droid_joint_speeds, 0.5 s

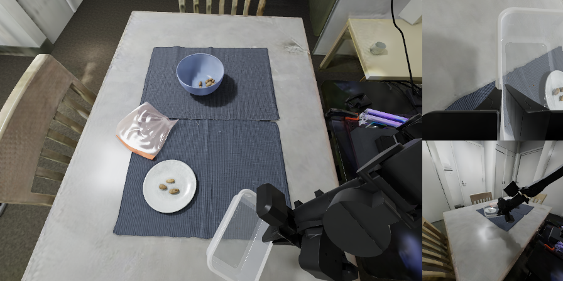R joints 35 99 57 -6 4 -39, 368 244 106, 58 33 -75, 80 -39 45, 2. Camera 478 250 527, 3 -44 -90, -100 -7 0

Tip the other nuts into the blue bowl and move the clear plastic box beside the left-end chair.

[0.41, 0.46, 0.53, -0.25, -0.09, 0.79, 1.00]
